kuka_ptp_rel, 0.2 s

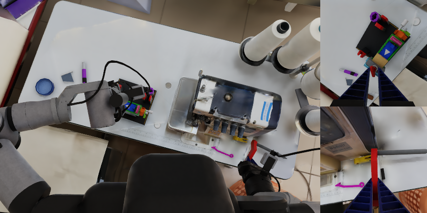R joints -11 -85 94 -135 43 68 54, 141 -348 72, 61 -13 -78, -41 -90 -17, 12. L joints -65 62 -68 -123 58 77 85, 354 149 174, 25 -9 -96, -94 -26 -22, 19. Camera 145 -1 1159, 18 0 -98, 0 -100 0

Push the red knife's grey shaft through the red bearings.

R: PTP_REL {A1 0.26, A2 -0.52, A3 0.21, A4 -1.01, A5 1.44, A6 -0.49, A7 0.60}
R: GRIP(0.0)
L: PTP_REL {A1 0.90, A2 0.64, A3 -0.20, A4 -1.94, A5 -2.74, A6 -0.76, A7 -1.41}
L: GRIP(19.8)
